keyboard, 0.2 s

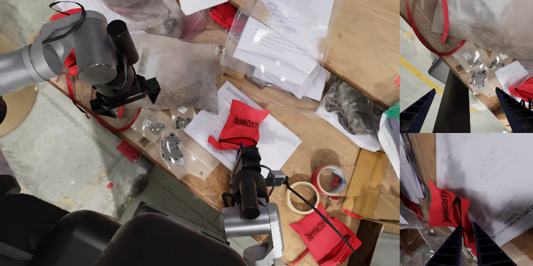R 122 935 100, 10 77 63, -25 63 -73, 20. L -174 820 194, 5 99 -13, 93 0 36, 102. Camera 984, 0 99 15, 100 0 0

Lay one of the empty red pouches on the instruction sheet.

R> a4 f5 w5 i1 x20
